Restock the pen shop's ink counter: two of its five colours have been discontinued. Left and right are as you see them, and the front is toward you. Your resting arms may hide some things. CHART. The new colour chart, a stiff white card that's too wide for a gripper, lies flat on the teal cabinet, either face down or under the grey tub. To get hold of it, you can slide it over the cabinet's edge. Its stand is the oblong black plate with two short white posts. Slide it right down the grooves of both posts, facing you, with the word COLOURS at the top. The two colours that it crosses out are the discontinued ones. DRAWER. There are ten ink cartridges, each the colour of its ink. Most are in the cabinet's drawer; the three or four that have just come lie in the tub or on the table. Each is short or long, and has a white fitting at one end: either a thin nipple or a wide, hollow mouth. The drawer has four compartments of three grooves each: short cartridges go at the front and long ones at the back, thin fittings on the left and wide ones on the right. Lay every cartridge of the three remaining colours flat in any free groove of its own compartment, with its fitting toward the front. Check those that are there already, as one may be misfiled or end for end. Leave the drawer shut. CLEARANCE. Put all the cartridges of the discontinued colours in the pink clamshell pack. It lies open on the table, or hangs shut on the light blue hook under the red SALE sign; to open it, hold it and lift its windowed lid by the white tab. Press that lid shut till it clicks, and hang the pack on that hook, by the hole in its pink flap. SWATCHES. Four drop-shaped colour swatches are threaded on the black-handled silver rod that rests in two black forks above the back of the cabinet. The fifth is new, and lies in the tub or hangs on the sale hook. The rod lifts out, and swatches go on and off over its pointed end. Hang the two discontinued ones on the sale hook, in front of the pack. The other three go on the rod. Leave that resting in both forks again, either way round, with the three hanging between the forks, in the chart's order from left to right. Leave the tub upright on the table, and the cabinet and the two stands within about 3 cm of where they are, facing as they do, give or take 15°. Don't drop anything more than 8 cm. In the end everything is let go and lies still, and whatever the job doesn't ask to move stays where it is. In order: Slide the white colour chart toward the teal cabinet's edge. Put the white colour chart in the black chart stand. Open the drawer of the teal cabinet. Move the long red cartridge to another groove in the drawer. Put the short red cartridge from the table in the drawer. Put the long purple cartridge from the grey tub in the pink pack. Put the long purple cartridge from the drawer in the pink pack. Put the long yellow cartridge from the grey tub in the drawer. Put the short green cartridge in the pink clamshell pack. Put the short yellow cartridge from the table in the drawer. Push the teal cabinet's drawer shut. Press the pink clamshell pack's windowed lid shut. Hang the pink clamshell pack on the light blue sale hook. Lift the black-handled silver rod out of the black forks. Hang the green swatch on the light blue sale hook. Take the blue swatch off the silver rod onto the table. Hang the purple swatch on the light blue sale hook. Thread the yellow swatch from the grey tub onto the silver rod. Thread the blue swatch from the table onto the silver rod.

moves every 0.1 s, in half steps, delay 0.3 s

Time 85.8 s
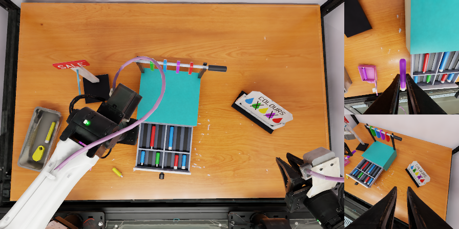C585 R564620237474571565593501536018 L467659252504600500599496486010

L390520456529520500500
L404530455529520500500
L431542468526518501500
L454550485522514501500
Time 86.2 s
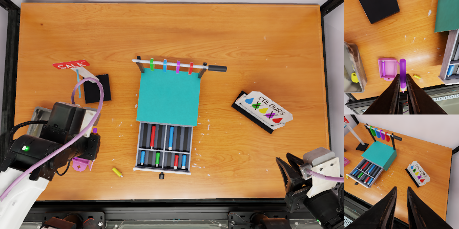C585 R564620237474571565593501536018 L443663243505600506598496480010

L481546509520512500500
L494542522518508499500
L498518528517502497500
L501502527514500498500
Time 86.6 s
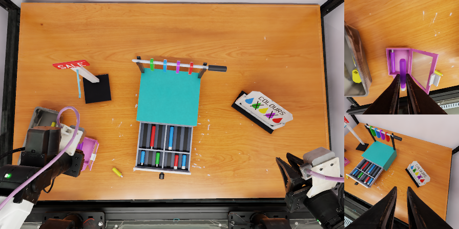C585 R564620237474571565593501536018 L431673233505599510597498474010

L500492524510498498500
L501492516508498497500
L501492512505498498500
L500492509
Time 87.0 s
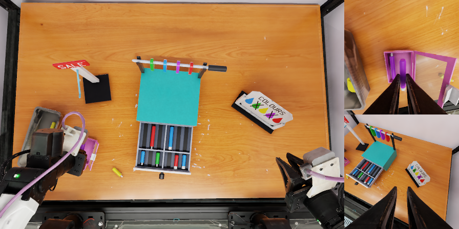C585 R564620237474571565593501536018 L431677235505599515596500471010

L501492507
L499492506
L502494505
L502494505
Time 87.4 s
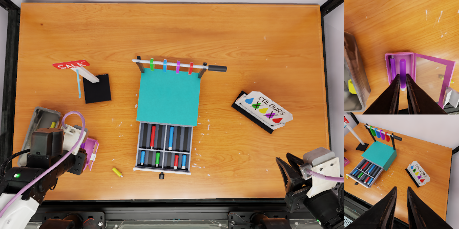C585 R564620237474571565593501536018 L431677236505599516596500470010

L502494505
L503494503
L503494503
L503494503
L503494503
L501496503
L501496503
L501498503
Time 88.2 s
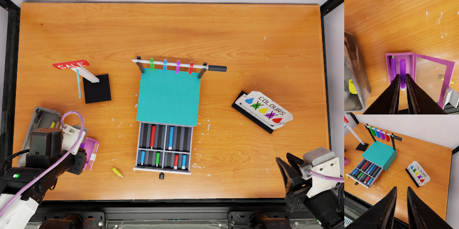C585 R564620237474571565593501536018 L430677236505598517596500471010

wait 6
L500512500
L499526497
L498538495500498500500
L497550488
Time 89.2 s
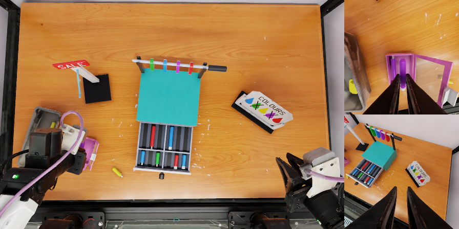C585 R564620237474571565593501536018 L431677236506598518596500471010

L496550480494498499500
L496540480494498499500
L496532476494498499500
L495528469493500501500
